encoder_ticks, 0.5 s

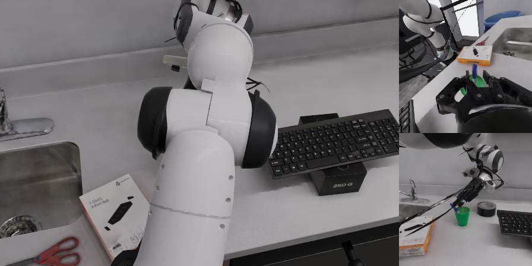R joints -29 51 7 -61 15 54 38, 499 -135 108, -66 57 -49, 74 63 -26, 42. Camera -194 11 874, 66 -19 -72, -27 -96 1
1723,2627,2127,1359,2216,2665,2485,42

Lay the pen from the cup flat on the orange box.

1722,2547,2126,1217,2215,2740,2461,2
